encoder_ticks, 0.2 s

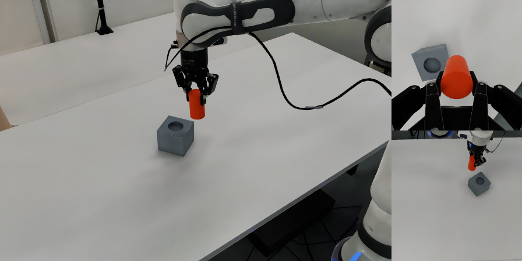R joints 11 6 11 -104 -2 107 89, 542 208 194, -5 -2 -100, -92 -39 6, 47. Camera -215 726 802, 65 -44 -62, -56 -83 0
2168,2119,2175,870,2025,3263,3059,47

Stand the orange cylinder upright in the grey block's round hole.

2188,2222,2183,1017,2007,3193,3080,6
